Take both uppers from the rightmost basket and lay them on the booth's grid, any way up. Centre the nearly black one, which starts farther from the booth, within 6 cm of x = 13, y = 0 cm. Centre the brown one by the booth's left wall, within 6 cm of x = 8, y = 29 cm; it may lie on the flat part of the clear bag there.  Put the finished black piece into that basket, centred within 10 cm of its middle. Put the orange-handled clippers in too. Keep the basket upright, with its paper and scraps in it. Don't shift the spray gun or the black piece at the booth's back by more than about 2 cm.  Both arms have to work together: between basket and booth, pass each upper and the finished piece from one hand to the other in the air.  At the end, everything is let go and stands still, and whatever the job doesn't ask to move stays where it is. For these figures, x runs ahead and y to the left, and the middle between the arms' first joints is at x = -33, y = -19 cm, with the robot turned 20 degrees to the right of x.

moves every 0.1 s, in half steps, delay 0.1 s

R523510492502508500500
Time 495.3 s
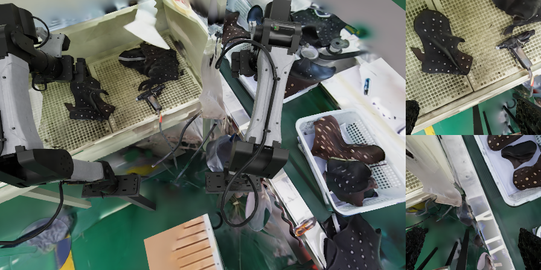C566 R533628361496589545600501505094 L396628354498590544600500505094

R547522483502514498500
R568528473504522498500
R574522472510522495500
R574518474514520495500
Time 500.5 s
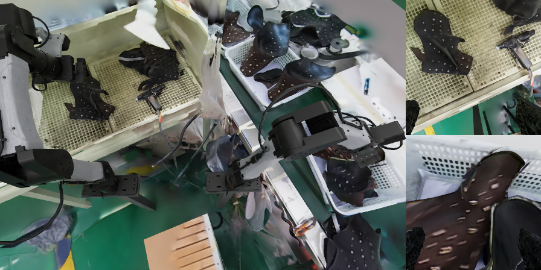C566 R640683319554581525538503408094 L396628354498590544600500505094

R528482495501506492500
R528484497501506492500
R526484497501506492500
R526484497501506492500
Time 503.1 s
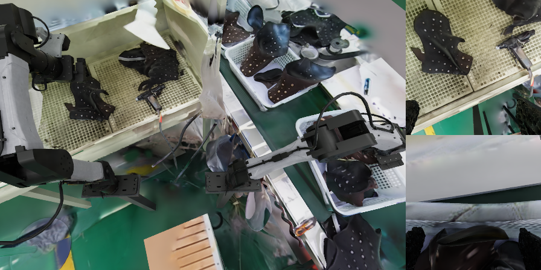C566 R669695318551584517524505403094 L396628354498590544600500505094

R488528503499500510500
R488514505499498508500
R488510505499498506500
R488510505499498506500
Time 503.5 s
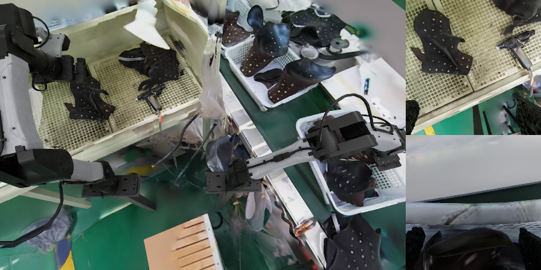C566 R670698318550585516523505403094 L396628354498590544600500505094

R488512505499498506500
R488510503499498506500
R488510503
R490510501499500506460
R492506501500500504460
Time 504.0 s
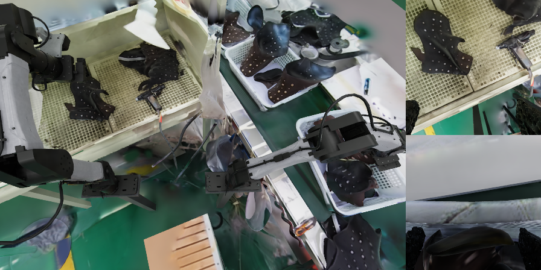C566 R669698318549586516523505403084 L396628354498590544600500505094

R496504500500500502460
R494502501500500502460
R496502500500500502460
R496502500500500502460
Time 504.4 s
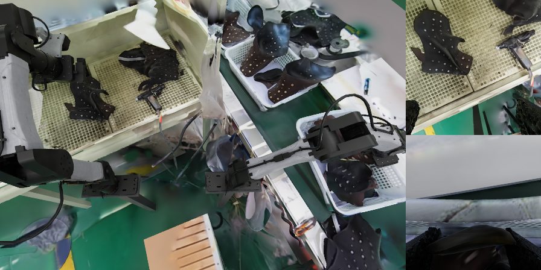C566 R669699318548586516523505403068 L396628354498590544600500505094

R496502500500500502460
R494498505508500503490
R495494507517500504490
R493488511523500506490
R490484519531498507490
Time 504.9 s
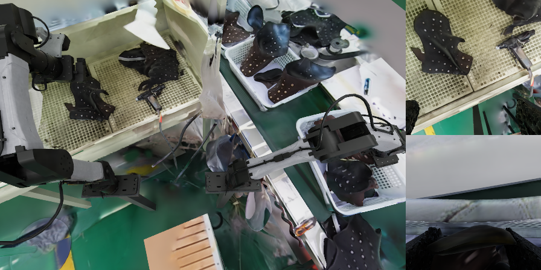C566 R669699318548586517523506403068 L396628354498590544600500505094

R489470527529498507490
R487458535527496507490
R484440540523496506490
R484426536520498502490
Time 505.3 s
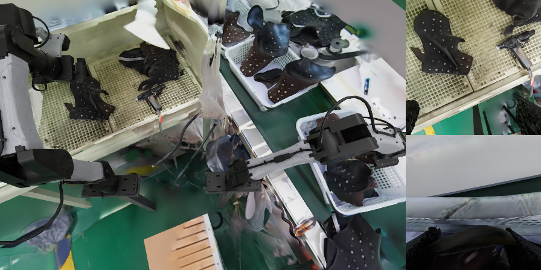C566 R668698319545586523521515403068 L396628354498590544600500505094

R479398530516498498490
R475368527514496495490
R472334525511496489490
R484346520511496485490
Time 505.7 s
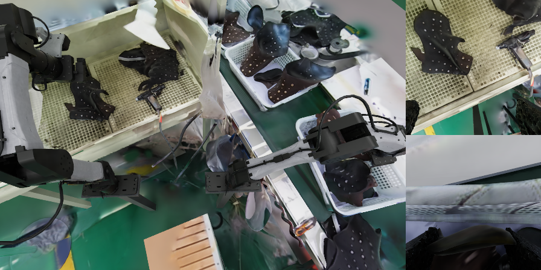C566 R664695320539588526520520404068 L396628354498590544600500505094

R484342518509498485490
R482358516509498487490
R477364514509498489490
R481384514509498487490
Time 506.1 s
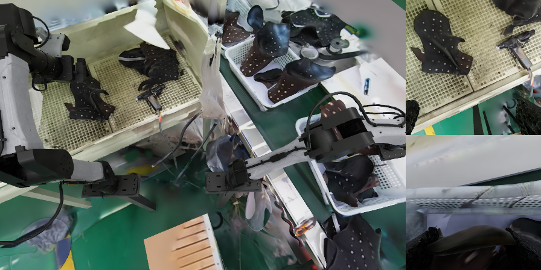C566 R661681321540588527520520404068 L396628354498590544600500505094

R489400515509498485490
R497418514509498485490
R499430514507498487490
R502430516507496485490
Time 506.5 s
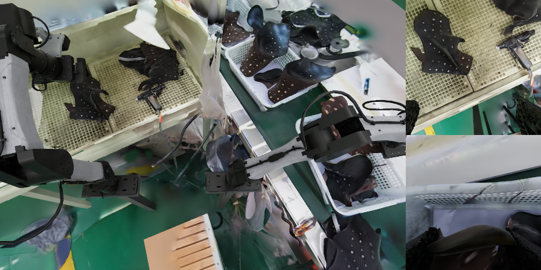C566 R659676321540588527520521404068 L396628354498590544600500505094

R502430516509496485490
R503436514507498485490
R505446510507498487490
R505470508505498491490
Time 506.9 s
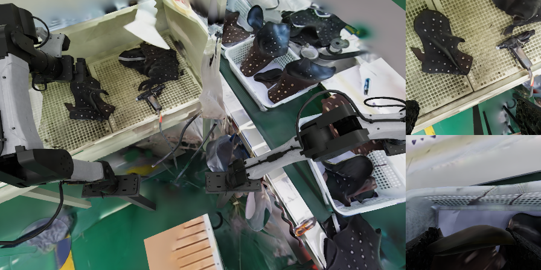C566 R659670322543586529521521405068 L396628354498590544600500505094

R505494506
R504510502
R504514500
R504514500
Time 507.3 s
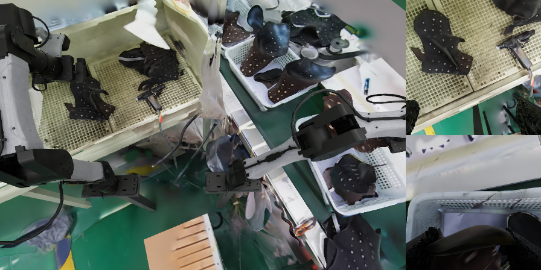C566 R659666323545584531523522405067 L396628354498590544600500505094

R504514500
R504514500
R504514500
R502514498
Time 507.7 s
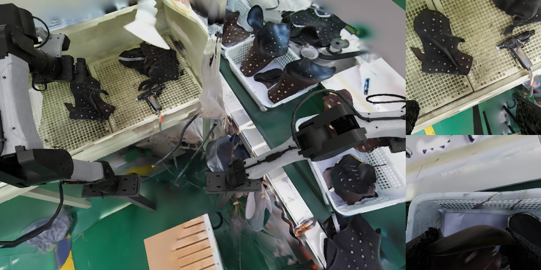C566 R659665323546584531523523405067 L396628354498590544600500505094

R502514498
R500516498
R498516498
R498516498
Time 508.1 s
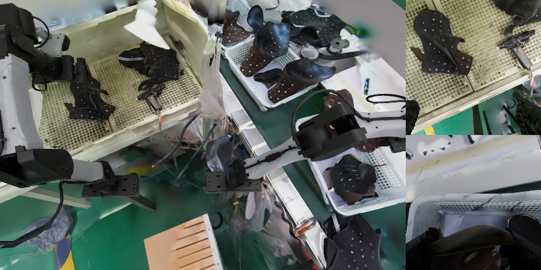C566 R660665323546583531523522405067 L396628354498590544600500505094

R498514498
R500510498
R500510498
R500508500
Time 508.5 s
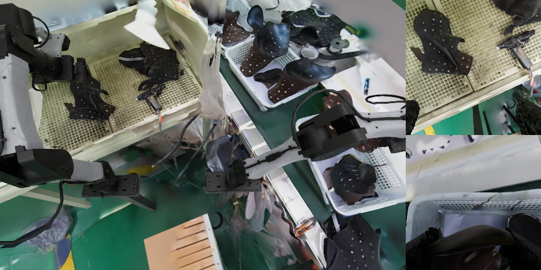C566 R659666323546583531523523405067 L396628354498590544600500505094

R500506500
hold
hold
hold
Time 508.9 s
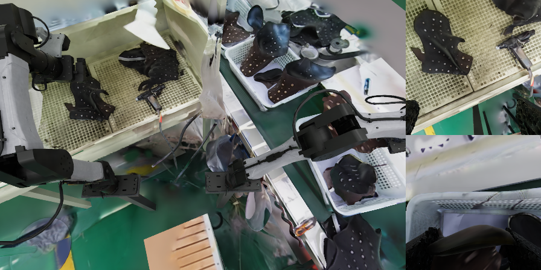C566 R660667323545584531523523405067 L396628354498590544600500505094

hold
R474494503500498504490
R446492507503498508490
R421484510505496512490 L515504490503504494500
R407452515509494505490 L528508481505510487500
R405426518510492501490 L541510472508514481500
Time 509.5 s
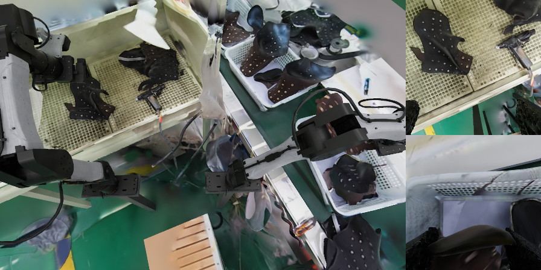C566 R652674324537587531522525406067 L397629354499590543600499504094

R401426518510492501490 L553504469514518477500
R400436522510492503490 L559502468517520472500
R392450521511492507490 L563502471517522470500
R417460516509494507490 L549498483516518476500
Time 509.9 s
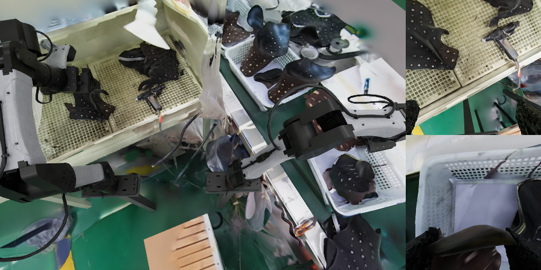C566 R639668325535587536525528407067 L403632348511588546599489499094

R415460515509494507490 L551498485516520476500
R411458515509494507490 L553500483515520472500
R391460517509492509490 L560502474515522468500
R413456517509492505490 L548496481514518475500
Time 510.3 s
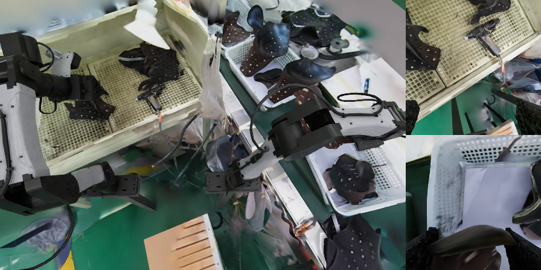C566 R628666327530587539526532409067 L409634344523585548597478492094

R411458515509492505490 L552494481514518475462
R407464513509492507490 L556498478513518473462
R389468515509492509490 L563502469513520469479
R409466513509492507490 L550496477514516475500
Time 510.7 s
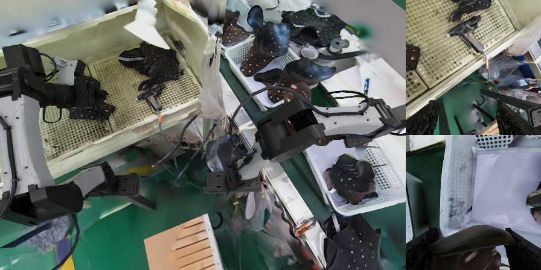C566 R617663329527586543529535411067 L415636340536580549593467486057

R409466513509492507490 L550494479513516473500
R405470512509492507490 L554496478513518471500
R387474513509490509490 L561502470513520465500
R407472511509492507490 L548494477513516473500
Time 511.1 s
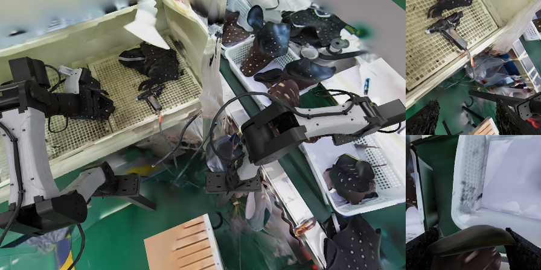C566 R606661331525585547532538413067 L422638335547574549588457480056

R409470511509492505490 L550490477513516471500
R404474510509492507490 L554492476515518468500
R386478509509490509490 L563498468513520465500
R408476507507492507490 L550494475511516473500
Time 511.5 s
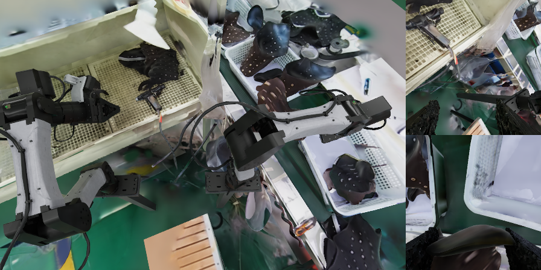C566 R595658333522583550536541416067 L428640331558566548581448474056

R408476507507492507490 L552488475513516471500
R404482508507490507490 L557490472513516467500
R386484507507488507490 L565496465510520463500
R408484503507492507490 L550492475507516469500
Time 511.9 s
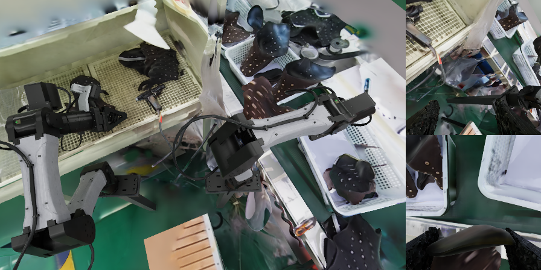C566 R586656334520582553540543419067 L433641328565558548575443467056

R408482503507492505490 L550486475509516467500
R406486501507492505490 L552490473509516465500
R388488503507488505490 L563494464510520463500
R413486499505492506490 L548488473507516469500
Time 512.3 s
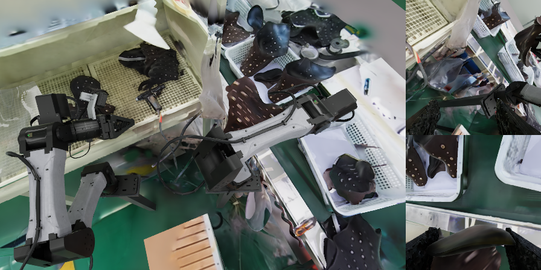C566 R572653337517580558546545424067 L441644323576547545564434460056

R415488496503492506490 L546482475509516469500
R413494497501492506490 L546484477509516467500
R395494497502490504490 L557492464511520467500
R420494488 L544484473509516473500
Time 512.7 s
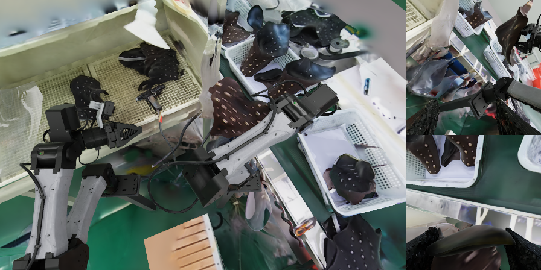C566 R559651339513577562553548430067 L448646318585535540552429452056

R428494483498500500490 L537480484508510475500
R428498485496500498490 L532482495510506477500
R412498489496494496490 L539490484512508475500
R442502482 L525486493510504481500
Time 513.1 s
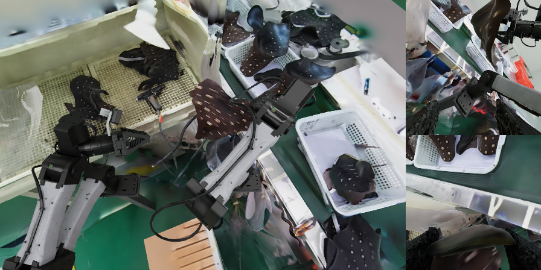C566 R545649341508575565560549437067 L455647312592524530538425445056

R454498479497508494490 L511476507509496485500
R460500480497510492490 L500472520507490491500
R450500485499504490490 L499480514507492493500
R466494483501510490490 L499486510508494495500
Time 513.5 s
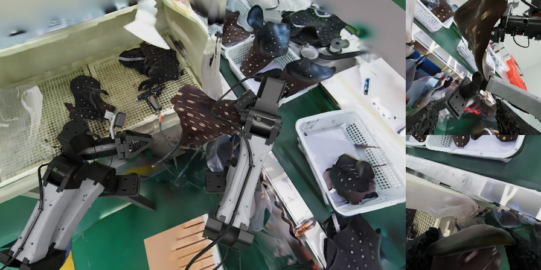C566 R532648341502575566567548444067 L457647310594519528532424444056

R494494484501518492490 L499488508506496495500
R505494485503520492490 L499490506506496497500
R509492487503518492490 L500494502
R501490488503512490490
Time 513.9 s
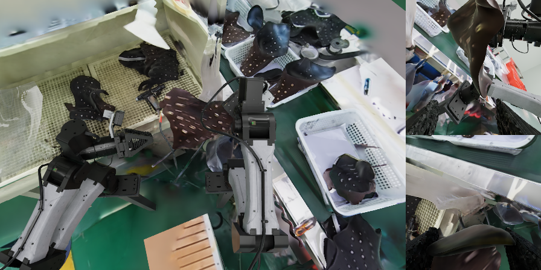C566 R525648341502575566569547445067 L457645312594517530532424443056

R503490488503512492490
R507490489505512491490
R509488493505514491490
R509488493505512491490
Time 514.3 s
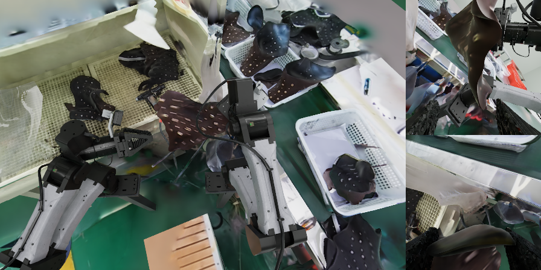C566 R522648340502575566571546446067 L457645312594516532532425442056

R511488493505512491490
R518488494505512491490
R521486494505512493490
R522486496503512494490
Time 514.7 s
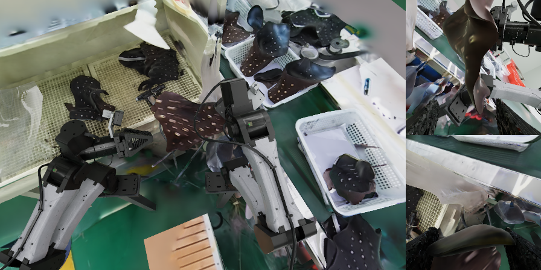C566 R520648340503575566571545446067 L457645312594516531532425442056

R521488494503510494490
R521486494503510494490
R521484494505510493490
R518484494506508495490
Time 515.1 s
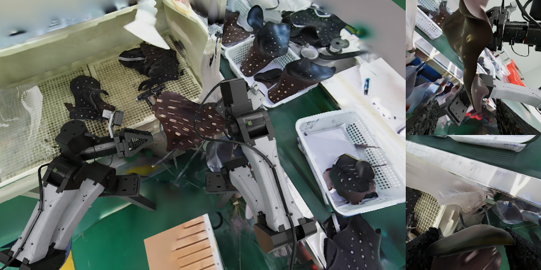C566 R521648340504575565571544445067 L457645312594516531532425442056

R512484497506506497490
R506486497506504499490
R504490500
R500496500
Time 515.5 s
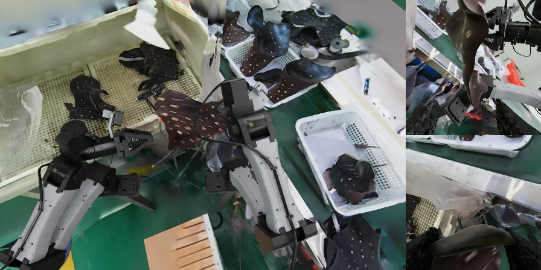C566 R523647339508574567570544443067 L457645312594516531532425442056

hold
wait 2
L518498514500500498500
L533494529500498496500
L548492541502496496500
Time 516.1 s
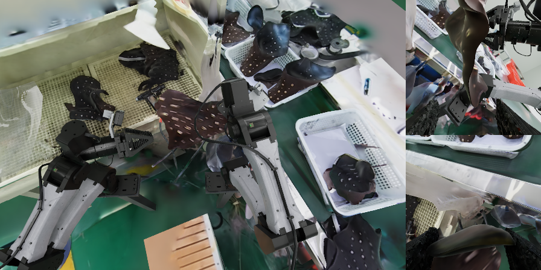C566 R523646339509574567569544443067 L458645312594516529531425442056

L548486555503488494500
L533478549507486491500
L529472545511484491500
L526472538511488491500
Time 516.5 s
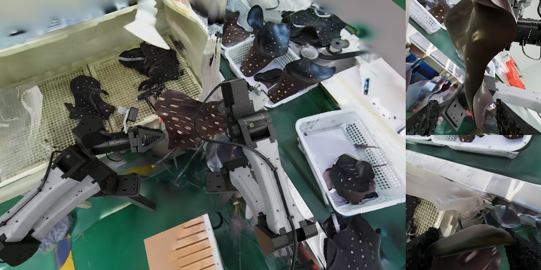C566 R523646339509574567570544443067 L466647316594518528531423445056

L529478529509492493500
L519482526507492493500
L516482522507492493500
L516482520507494493500
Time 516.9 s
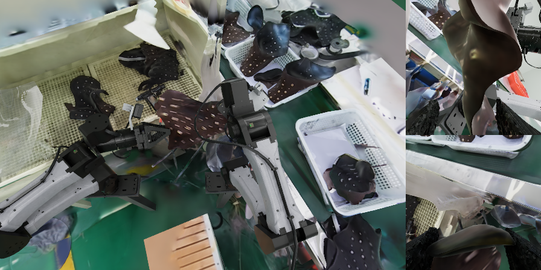C566 R523646339508574567570544443067 L469646318594517530532424444056

L518486518506496495500
L518490518506496495500
L520488516506496495500
L518486514506496495500
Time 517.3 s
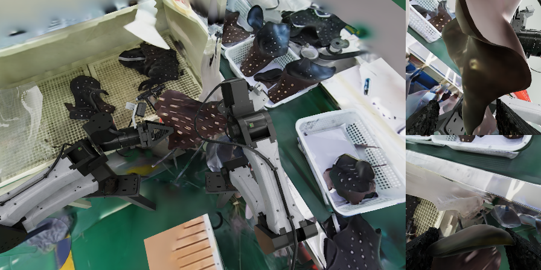C566 R523646339508574567570544443067 L472646320594516531532424444056

L511486513506496495500
L505484514505496493500
L503484510505496493500
L503486510504498496500
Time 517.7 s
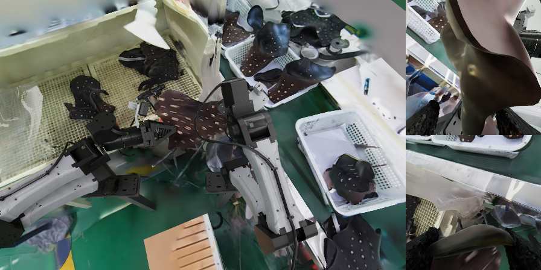C566 R523646339508574567570544443067 L473646320594516532532424443056

L503490508
L503490508
L503488506
L501490506
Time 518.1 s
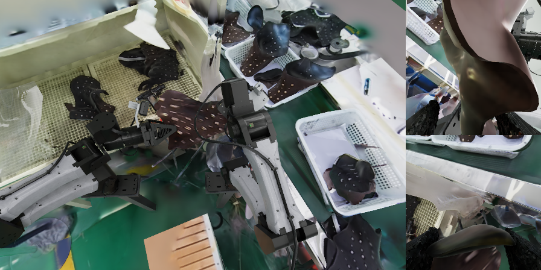C566 R523646339508574567570544443067 L474646321594515532532424443056

L500492504502498498460
L500494504502498498460
L500494502502500500462
L498498502500498500479
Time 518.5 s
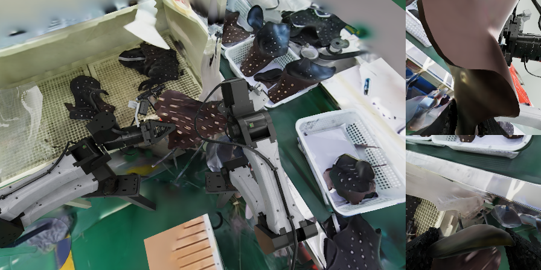C566 R523646339508574567569544443067 L474645321594514532531424442020

L498498502500498500481
L500498500500500500483
L498498502500498500483
L498498502500498500484
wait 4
R500500500500498498528
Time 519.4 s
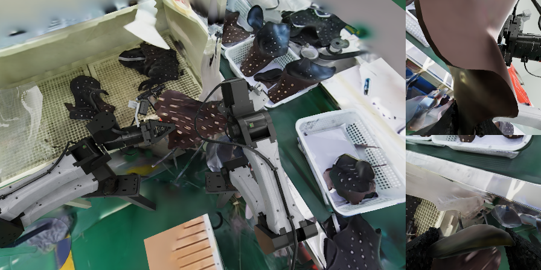C566 R523646339508574567569544443067 L474645321594514532531424442017

R500500500500498498528
R500500500500498498524
L502494496
L503492494
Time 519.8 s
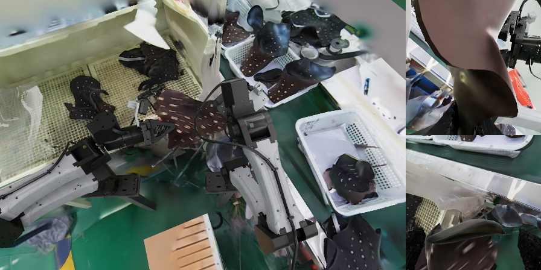C566 R522646339508574567569545443093 L474646322593515535533424444017

L503492494502504498490
R500480482 L504492496
R498460462 L504492496
R513442446501504492500 L480494504504494500490
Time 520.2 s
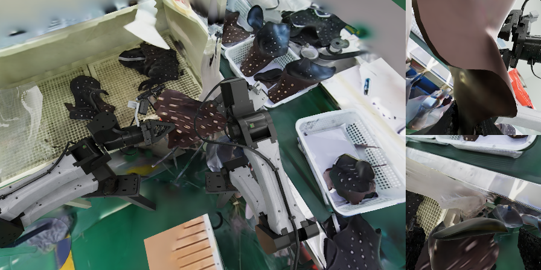C566 R521644339505572569571546447093 L474646322593515535533424444017

R540446438496512482500 L459494512504482504490
R555468444494518479500 L453500515503480506490
R582486460491520467500 L442502520503472508490
R604498475490522457500 L432510527501466512490
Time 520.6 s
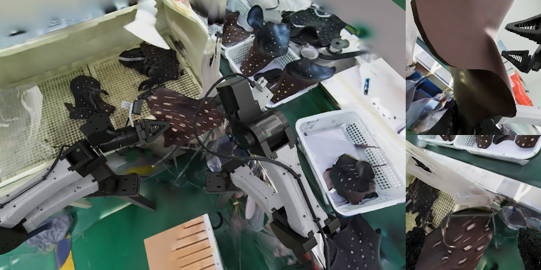C566 R520631333503568573574548453093 L469644323591514540536424445017

R605500483491518455500 L432514527499466514490
R586510479486502463500 L432518527500466516490
R567520485483488472500 L432518525498468516490
R567532491482484478500 L430518523499468514490
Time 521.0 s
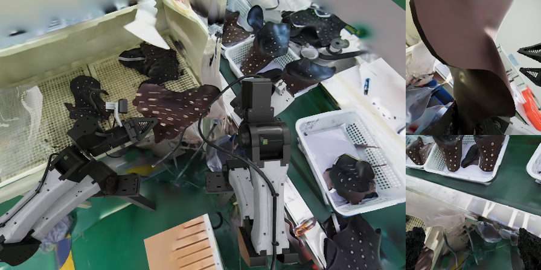C566 R539630328530568567569532436093 L459644327582515555546426452017

R531534507484468483500 L445514518499476512490
R517542510485458493466 L447514513501478512490
R519548508484458500466 L445512512501478510490
R543562490480476504482 L433508515503472510490
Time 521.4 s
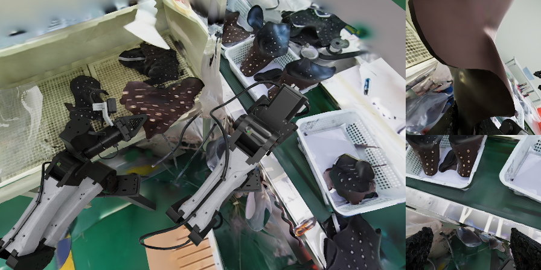C566 R548633325538570561570521432078 L450645330572519566555427460017

R526560497483474510500 L454504507501484508490
R515566488483474516500 L458504502501488508490
R514566477486478518500 L454504501501488506490
R524578457484488522500 L442504504501484506490
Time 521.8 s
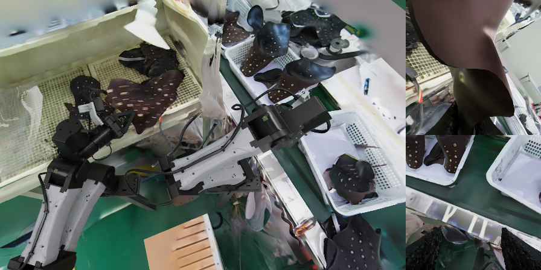C566 R559639321539574554573511432060 L438646335557520580564429473017

R511570471488486523500 L463502496503492506490
R503568472490486523500 L471502493502498504490
R503566466490488523500 L471504493502498504490
R509574451491494527500 L450504499502488502490
